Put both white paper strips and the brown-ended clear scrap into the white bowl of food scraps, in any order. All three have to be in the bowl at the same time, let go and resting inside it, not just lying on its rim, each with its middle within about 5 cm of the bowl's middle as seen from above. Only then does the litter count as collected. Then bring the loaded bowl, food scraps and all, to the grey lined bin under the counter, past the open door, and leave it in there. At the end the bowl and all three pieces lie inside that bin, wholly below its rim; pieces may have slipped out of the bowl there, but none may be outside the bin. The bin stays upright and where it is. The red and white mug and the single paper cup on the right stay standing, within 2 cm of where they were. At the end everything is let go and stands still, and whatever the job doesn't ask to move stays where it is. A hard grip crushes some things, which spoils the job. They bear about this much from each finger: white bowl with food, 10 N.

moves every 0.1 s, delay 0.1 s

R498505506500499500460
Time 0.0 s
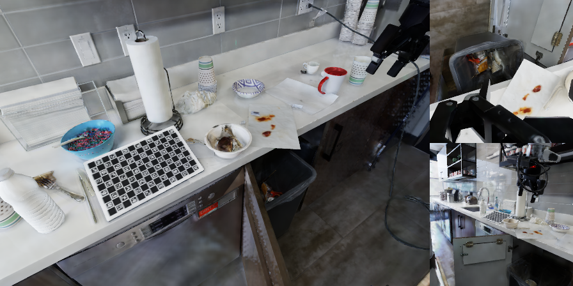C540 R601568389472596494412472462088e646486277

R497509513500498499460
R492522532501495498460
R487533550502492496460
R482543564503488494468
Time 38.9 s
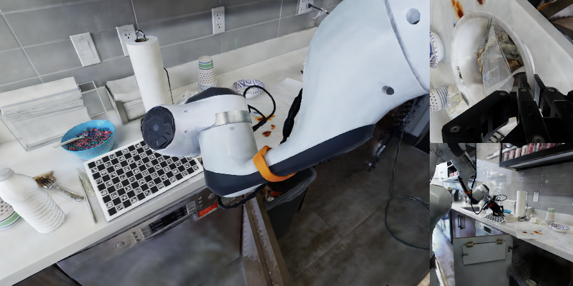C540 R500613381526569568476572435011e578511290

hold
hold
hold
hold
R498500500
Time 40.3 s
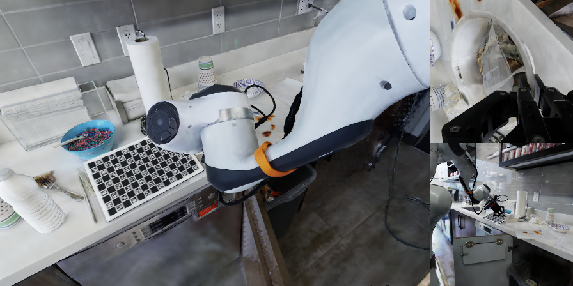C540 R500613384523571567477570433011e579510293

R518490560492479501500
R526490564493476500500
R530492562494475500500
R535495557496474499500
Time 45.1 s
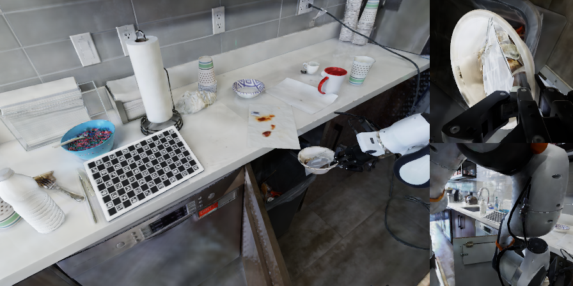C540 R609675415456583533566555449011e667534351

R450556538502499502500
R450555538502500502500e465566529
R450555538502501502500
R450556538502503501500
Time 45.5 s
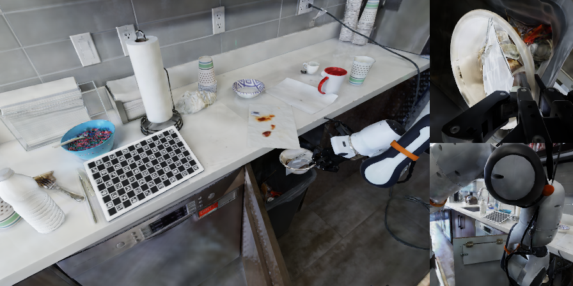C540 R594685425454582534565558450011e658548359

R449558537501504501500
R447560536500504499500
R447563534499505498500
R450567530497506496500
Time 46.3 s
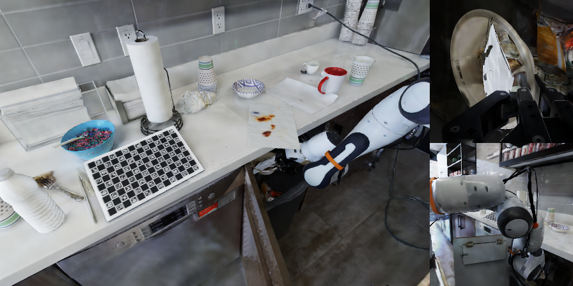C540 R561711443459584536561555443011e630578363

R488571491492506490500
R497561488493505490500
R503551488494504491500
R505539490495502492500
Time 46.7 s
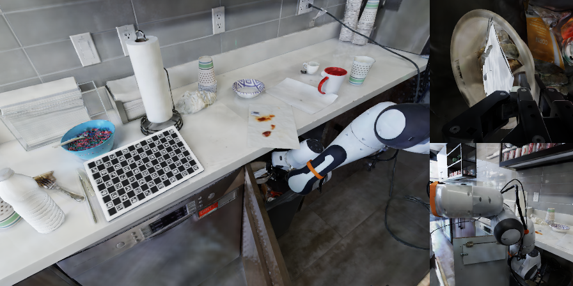C540 R556725441466588532562547437011e620588360

R506531492496502494500
R507525493497501495500
R507522492498501496500
R507522491498501496500
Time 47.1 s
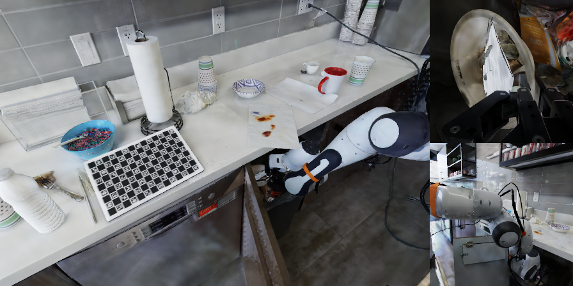C540 R556727441467589531562545436011e618591359

R507521490498501496500
R506521490498501496500
R506521490498501496500
R504518491498500497500
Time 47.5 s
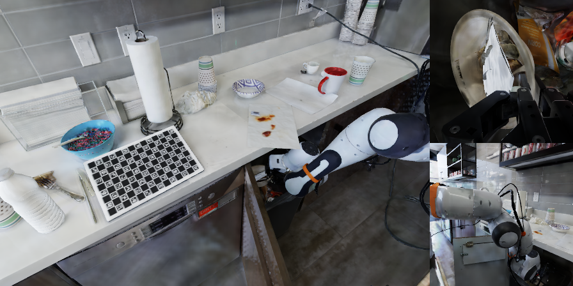C540 R557729441469590531562544435011e618592358

R502512494
R502506498
R502501501
R501498502
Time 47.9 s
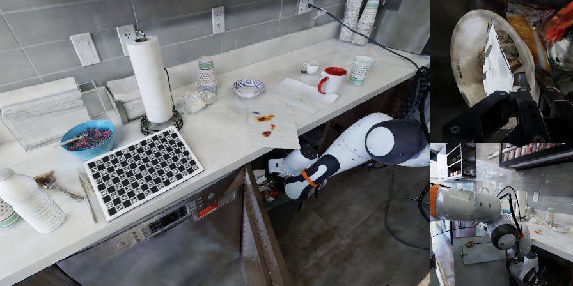C540 R557733438471591530563542435011e617595357

R500498501
hold
R500499498
R500499498
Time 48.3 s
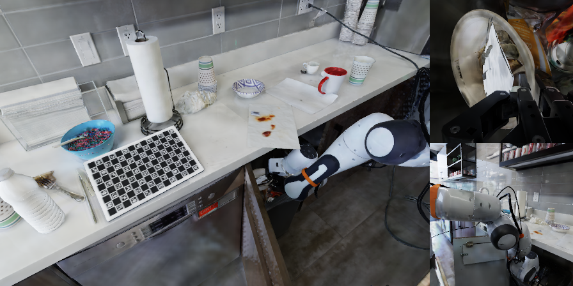C540 R557733439471591530563542435011e617595357

R500499498
R500499498
R500499498
R500499498
R500500498
R500501498
R500503498
R500506498
R499506498
R499507499
R499505501501500500523
R500504502501500500523
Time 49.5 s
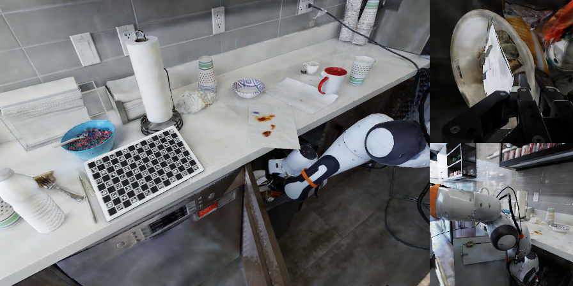C540 R557734438471591529563541434012e617595357

R500503503501500500519
R500503503501500500510
R500503503
R500503503
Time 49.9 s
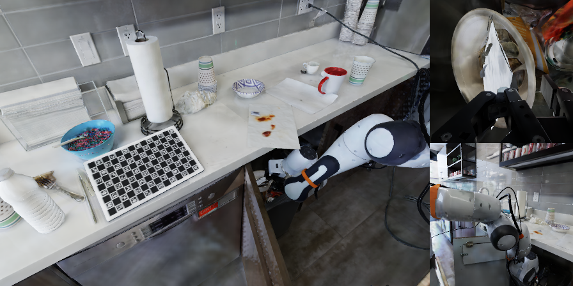C540 R558734438471591529563541434033e617596357

R500503503
R499503503
R499502502
R498501501
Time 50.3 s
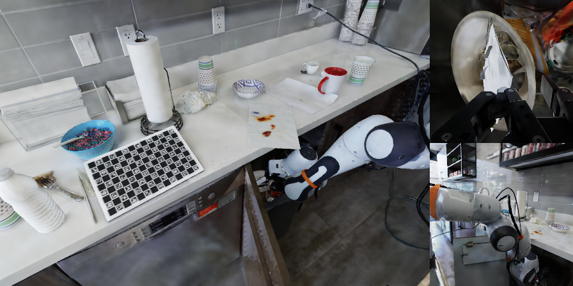C540 R558735438471591530563541434033e617597357

hold
hold
R499496500
R500494500501500501500
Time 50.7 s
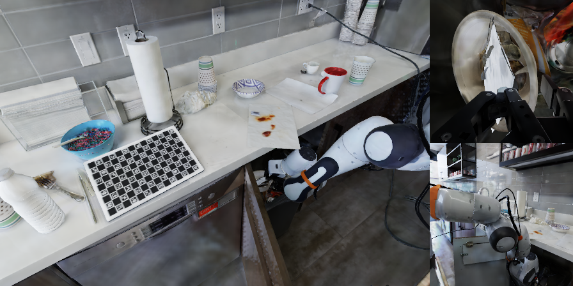C540 R557735439471591530563542435033e616597356

R500481502503499503500
R499469504505498505500
R502450513509497509500
R507437519511495512500
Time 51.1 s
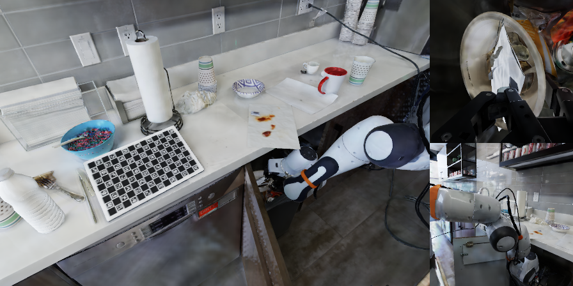C540 R556732441469589533562545436033e618596357

R524427516511493513500
R540424510511492512500
R552430487507492509500
R556439463503492506500
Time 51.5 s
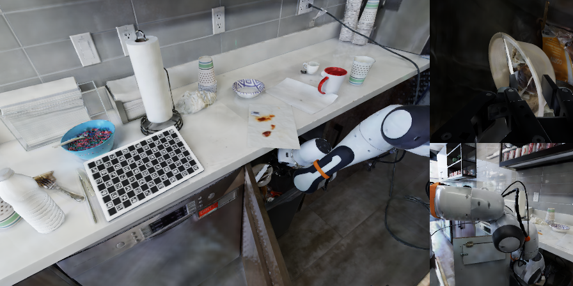C540 R562716450458581542559559445033e629589361

R553447444499492502500
R549451434497492500500
R548454432496493499500e542423498
R550456433496494498500e540426493
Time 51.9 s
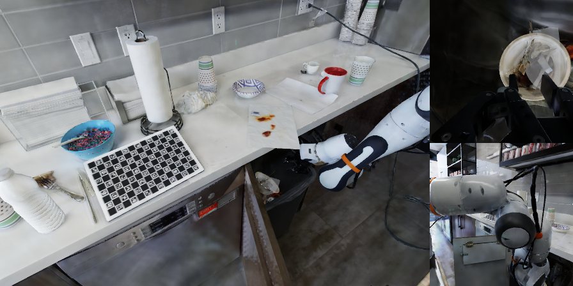C540 R578705443454578542560562449033e645575364

R547460439496495499500
R544463444497496499500
R532469455498497500500
R521474464
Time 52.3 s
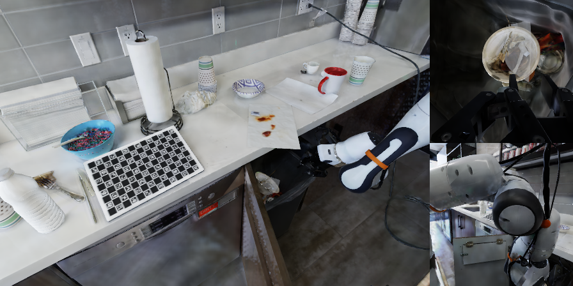C540 R591699431454580538562559449033e655563362

R511479474
R505482481
R503483485
R503484487
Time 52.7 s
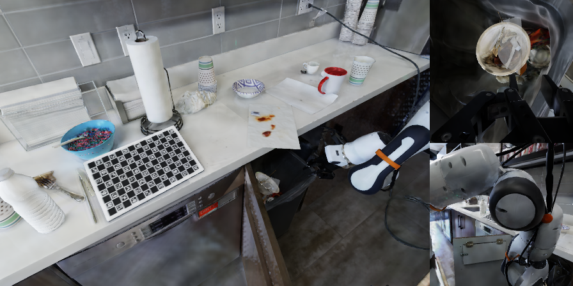C540 R594696426454581536563559449033e658558361

R503484488
R503487488
R502491489
R501496491
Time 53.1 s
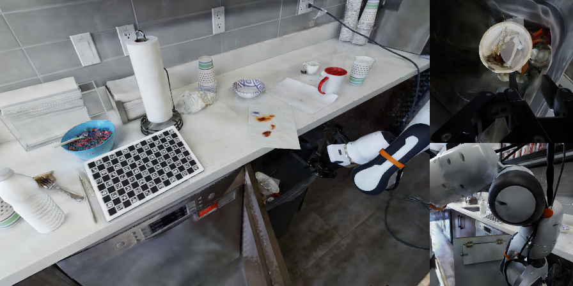C540 R595693425453580537563560451033e658556361

R500499495
R499501498
R499502501
R499502503
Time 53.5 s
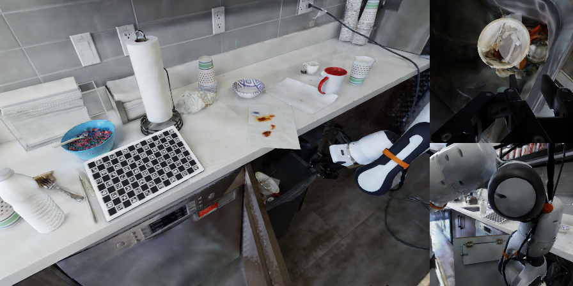C540 R595692423453581536564559450033e659554360

R499502503
R499502503
R499502503
R499502503
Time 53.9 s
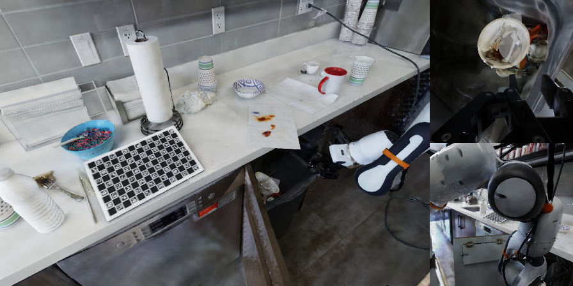C540 R595692423453581536563559450033e659554360

R499502503
R499502503
R499502503
R499502502
R498502501
R498503501
R498503500
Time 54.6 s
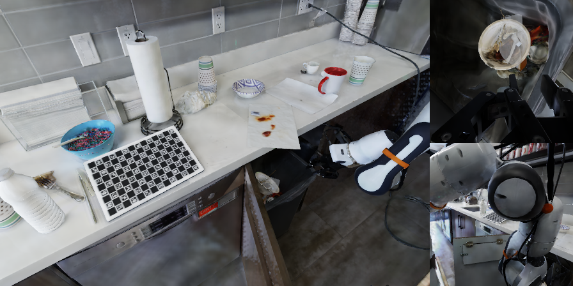C540 R595692423453580536563559450033e659554360

R498502500
hold
hold
hold
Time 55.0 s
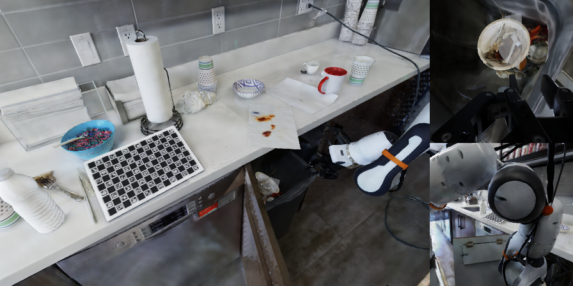C540 R595693423453580536563559450033e659555361

hold
hold
hold
hold
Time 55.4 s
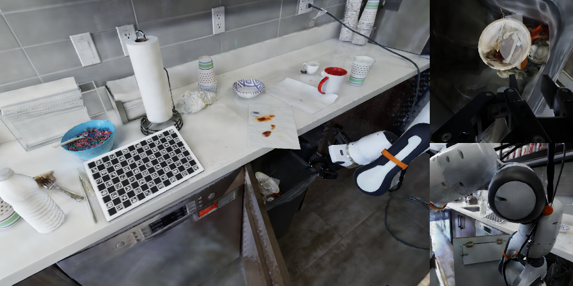C540 R595693423453580536563560450033e659555361

hold
hold
hold
hold
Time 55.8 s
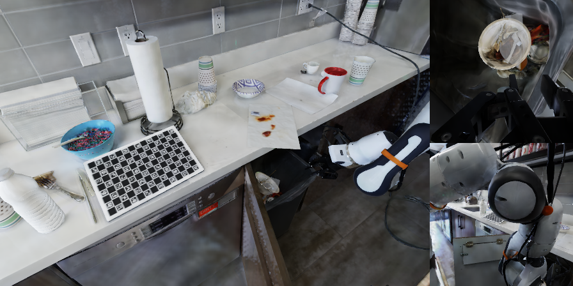C540 R595693423453580536563560450033e659555361

hold
hold
hold
hold
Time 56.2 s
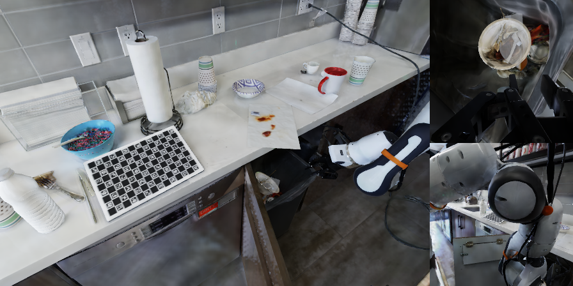C540 R595693423453580536563560450033e659555361

done
